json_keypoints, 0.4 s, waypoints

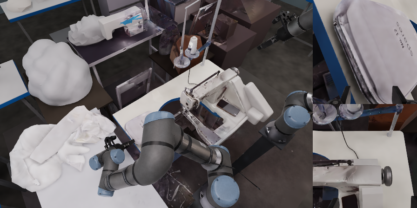R 375 -371 563, 51 -1 -86, 0 -100 1, 87. L 567 466 68, 21 -77 -60, -41 -62 67, 54. Camera 66 626 1201, 46 -35 -81, -62 -79 -1
{"right": {"points": [313.6, -370.4, 666.3, 375.1, -317.6, 562.8, 375.3, -425.0, 563.9]}, "left": {"points": [541.6, 559.3, 139.9, 551.4, 443.3, 92.9, 581.6, 489.4, 43.6]}}

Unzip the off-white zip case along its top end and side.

{"left": {"points": [575.9, 558.3, 137.9, 570.6, 449.0, 78.7, 612.0, 485.8, 43.5]}}
